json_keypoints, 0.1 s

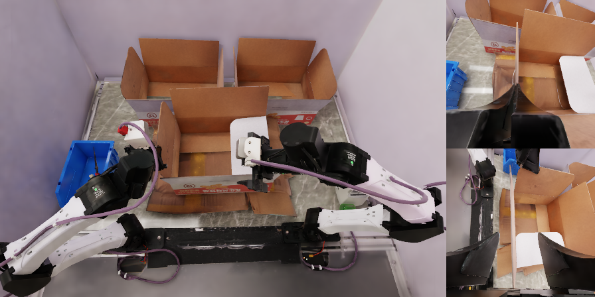R 102 -34 346, 21 85 -48, 95 -6 31, 80. L 204 197 278, 95 -10 -30, -3 -97 22, 2. Camera -191 45 943, 50 -6 -86, -5 -100 4
{"right": {"points": [76.8, -136.9, 403.0, 54.4, -31.3, 330.5, 149.5, -37.5, 361.2]}, "left": {"points": [90.2, 208.8, 314.3, 203.6, 185.7, 280.9, 204.4, 207.4, 275.9]}}

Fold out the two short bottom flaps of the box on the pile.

{"right": {"points": [85.6, -127.1, 404.7, 92.4, -23.1, 326.0, 184.7, -55.3, 359.0]}, "left": {"points": [90.2, 208.8, 314.4, 203.7, 186.8, 280.8, 204.4, 206.2, 276.3]}}
